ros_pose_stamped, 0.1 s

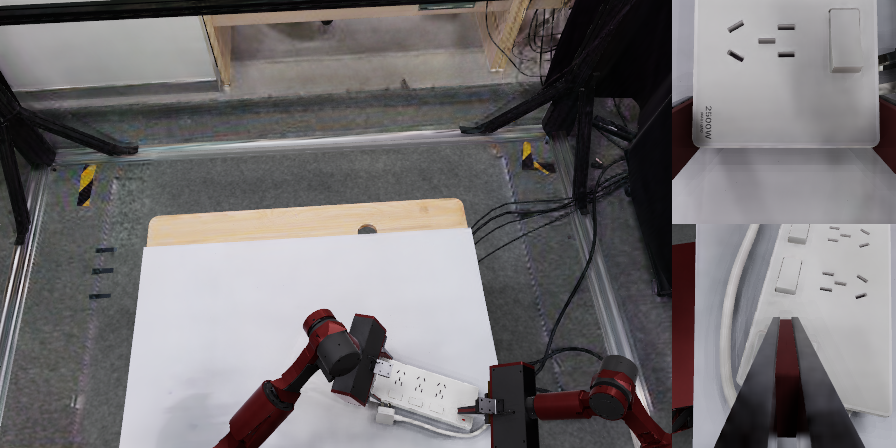R 224 -237 44, 11 64 -76, 98 -17 0, 0. L 308 -73 24, -15 -40 -90, -93 37 -1, 85. Camera 70 26 1203, 46 -2 -89, -7 -100 -1
right_pose: {position: {x: 0.2236, y: -0.2373, z: 0.0444}, orientation: {x: -0.719, y: -0.602, z: -0.265, w: 0.225}}
right_gripper: {position: 0.0000}
left_pose: {position: {x: 0.3082, y: -0.0734, z: 0.0236}, orientation: {x: 0.546, y: -0.808, z: 0.127, w: 0.180}}
left_gripper: {position: 0.0854}

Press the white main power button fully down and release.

right_pose: {position: {x: 0.2301, y: -0.2205, z: 0.0534}, orientation: {x: -0.723, y: -0.600, z: -0.264, w: 0.219}}
left_pose: {position: {x: 0.3092, y: -0.0716, z: 0.0228}, orientation: {x: 0.547, y: -0.808, z: 0.126, w: 0.180}}
left_gripper: {position: 0.0781}
